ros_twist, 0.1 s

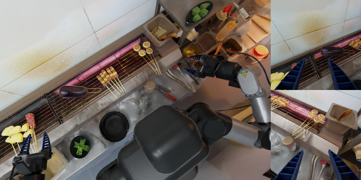R 242 -407 343, 76 32 -57, 48 -86 15, 62. L 337 402 449, 88 -38 -29, -43 -90 -10, 56. Camera 140 24 1123, 18 -13 -98, -57 -82 0

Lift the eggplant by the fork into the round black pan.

right_twist: {linear: {x: 0.057, y: 0.098, z: 0.009}, angular: {x: -0.88, y: -0.64, z: 0.82}}
right_gripper: {position: 0.060}
left_twist: {linear: {x: -0.058, y: -0.039, z: -0.095}, angular: {x: 0.86, y: 0.11, z: -0.34}}
left_gripper: {position: 0.040}
